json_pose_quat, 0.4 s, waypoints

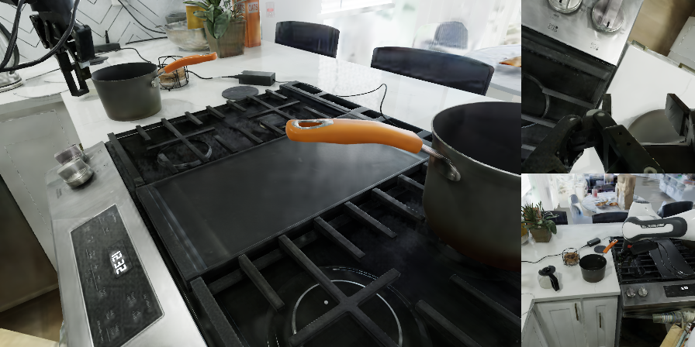R 471 -110 170, 9 11 -99, 28 95 13, 51. Camera -58 -641 333, 80 25 -54, 26 -96 -5
{"arm": {"position": [0.471, -0.110, 0.170], "rotation": [0.035, 0.145, 0.987, 0.060], "gripper": 0.051}}

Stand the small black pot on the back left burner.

{"arm": {"position": [0.595, -0.124, 0.178], "rotation": [0.094, 0.314, 0.944, 0.026]}}
